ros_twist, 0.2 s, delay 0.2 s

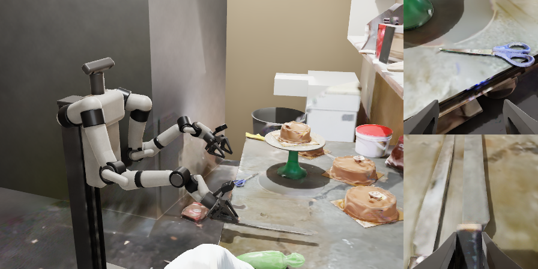R 729 -176 52, 82 15 -55, 18 -98 0, 22. L 510 304 82, 84 -22 -50, -25 -97 0, 58. Base. Camera 1190 -1469 871, -39 85 -34, 91 42 0

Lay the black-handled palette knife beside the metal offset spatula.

right_twist: {linear: {x: -0.014, y: -0.007, z: -0.107}, angular: {x: 0.01, y: 0.04, z: -0.04}}
right_gripper: {position: 0.000}
left_twist: {linear: {x: 0.000, y: 0.000, z: 0.000}, angular: {x: 0.00, y: 0.00, z: 0.00}}
left_gripper: {position: 0.060}
cmd_vel: {linear: {x: 0.000, y: 0.000}, angular: {z: 0.00}}
